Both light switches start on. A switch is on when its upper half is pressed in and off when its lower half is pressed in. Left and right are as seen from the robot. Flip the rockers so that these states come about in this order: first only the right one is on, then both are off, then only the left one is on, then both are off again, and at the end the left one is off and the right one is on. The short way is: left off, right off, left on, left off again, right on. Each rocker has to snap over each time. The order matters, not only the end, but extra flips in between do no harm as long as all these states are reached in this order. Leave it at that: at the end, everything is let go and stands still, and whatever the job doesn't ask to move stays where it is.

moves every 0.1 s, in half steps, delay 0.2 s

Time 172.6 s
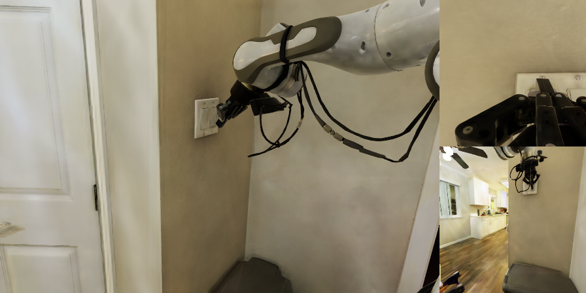C516 R499543471452576544434501425000e586497338

R480502502
R482502502493498497500
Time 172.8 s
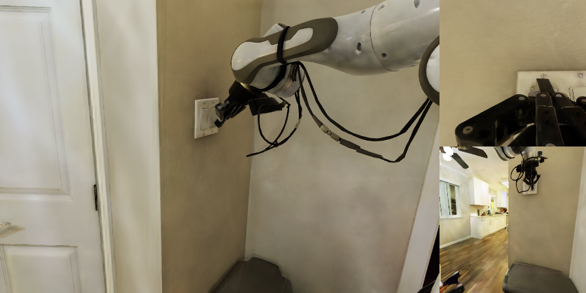C516 R498543472452576544434501425000e585497340

R482502502
R508500482
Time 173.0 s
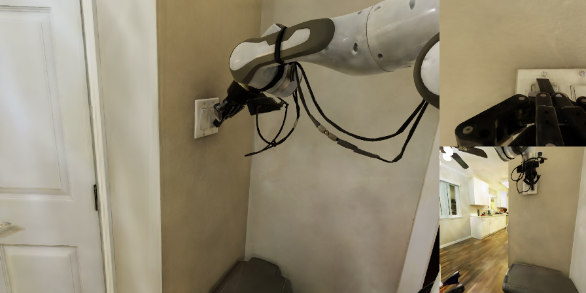C516 R498544473452576543434501425000e584497340

R533500464
R521472434
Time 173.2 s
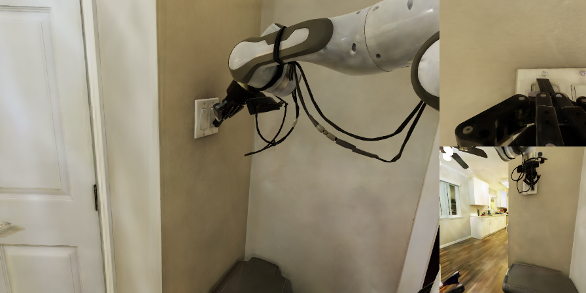C516 R498543473452577543434501425000e584497341

R509446406
R492436402
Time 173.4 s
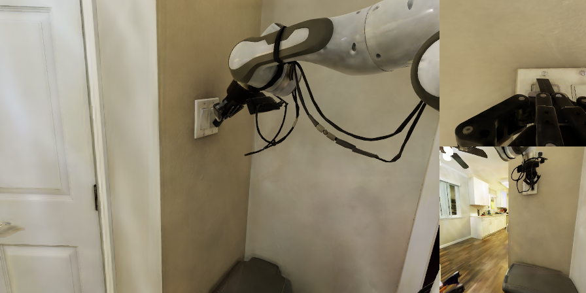C516 R498543473452577543434501425000e585497340

R480440406
R482468436495504495500
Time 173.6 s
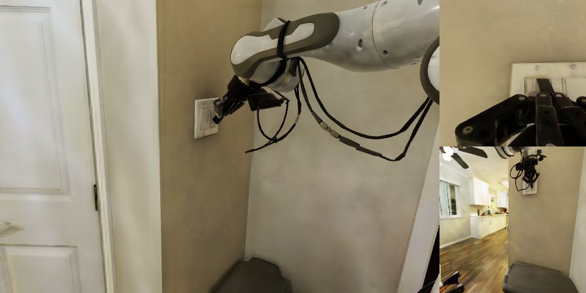C516 R495535466450576542435500424000e587496336

R489492466495504495500
R495506487494504493500
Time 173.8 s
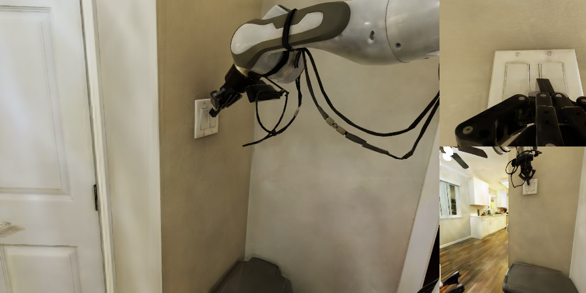C516 R493532462450575542436500423000e588496334

R498510498496504493500
R495508503496504493500
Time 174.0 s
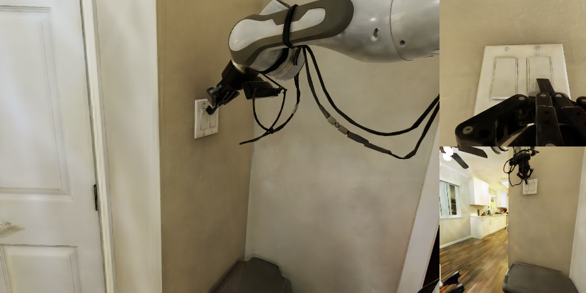C516 R492532461449576542436499423000e588496334

R491506506496506493500
R487506507497506495500
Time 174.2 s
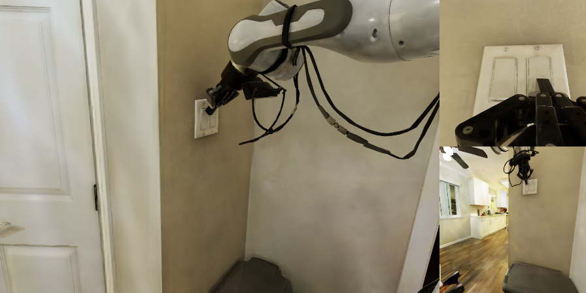C516 R492532462450576542436500423000e587496335

R486506509497504495500
R489504506497504495500
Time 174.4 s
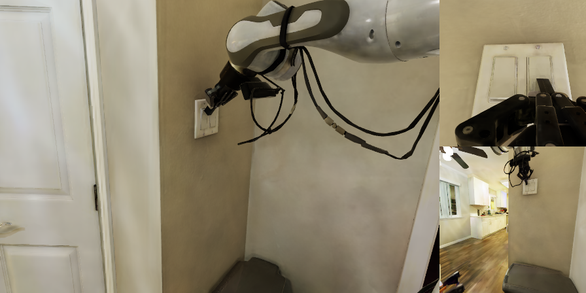C516 R491532462450576542435500424000e587496335

R493504504497504495500
R493504504497504495500
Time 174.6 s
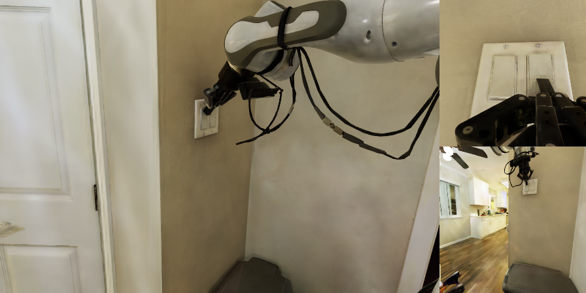C516 R490532463450576542436500424000e586496336

R493504504497504495500
R493504504497504495500
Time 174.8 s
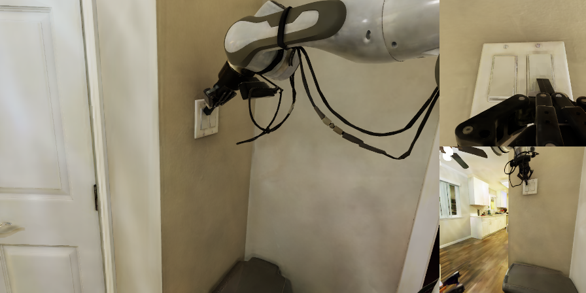C516 R490532463450576542436500424000e586496336

R493504504497504496500
R493504504497504496500
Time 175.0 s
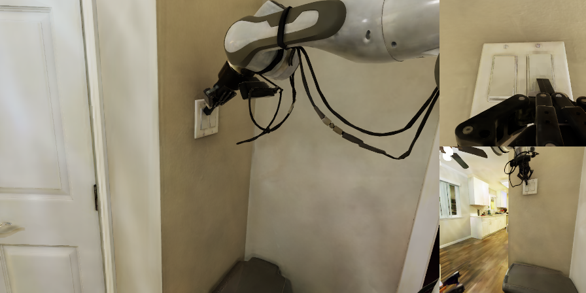C516 R490532463450576542436500423000e586496336

R493504504497504496500
R516502488497504496500
R537500474497504496500
R542530469497504496500
R547560463497504496500
R537574470497504496500
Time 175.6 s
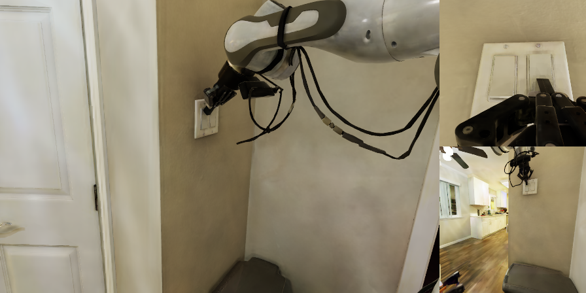C516 R491532462451576542435500424000e587496335

R522576479
R510552488
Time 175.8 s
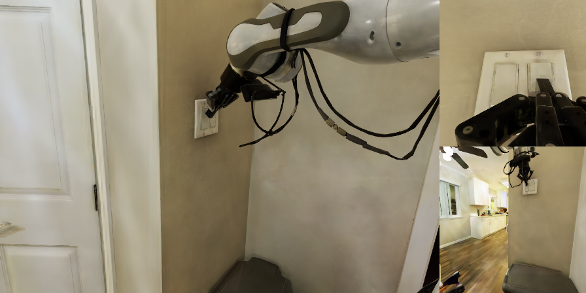C516 R493537461451577541435499424000e588496334

R498530492
R491512496
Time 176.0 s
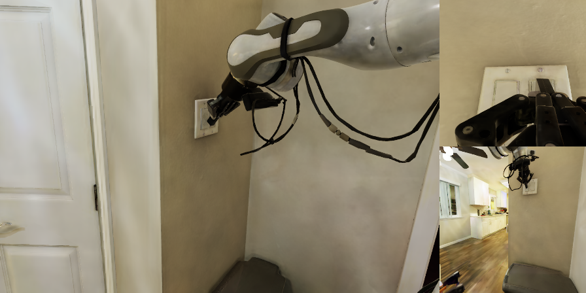C516 R494542461452578541434500425000e588496334

R487506499
R484504503
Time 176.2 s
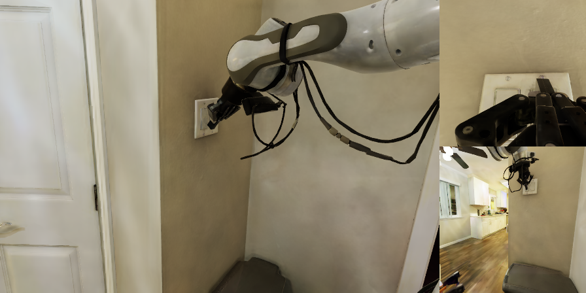C516 R493543461452578541434500425000e588496334

R483504506
R479502508
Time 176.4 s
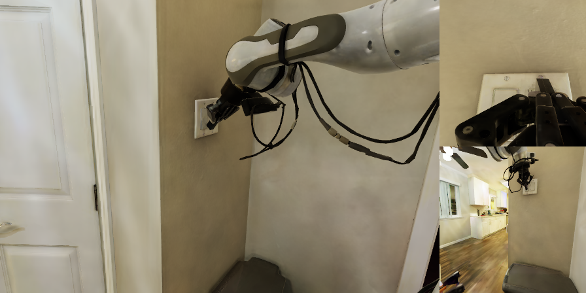C516 R493543461452577541434500425000e587496335

R478500511
R480500510
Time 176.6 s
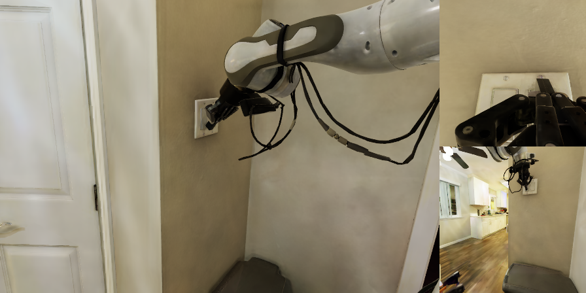C516 R492544462452577541435500424000e587496335

R480500510
R508498490
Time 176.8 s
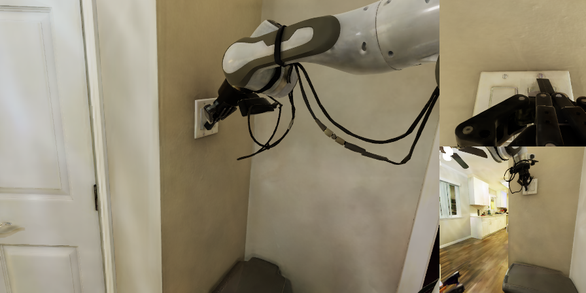C516 R491544463452577541435500424000e586496336

R535498470
R557470490
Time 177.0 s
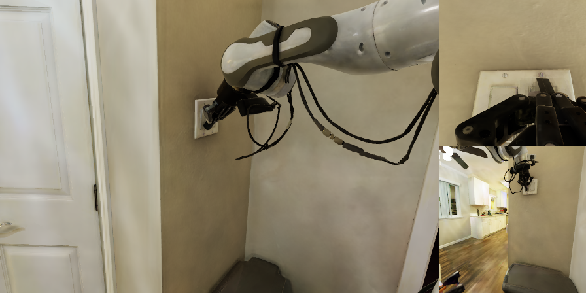C516 R491544463452578541435500424000e586497336

R580444512
R577434527
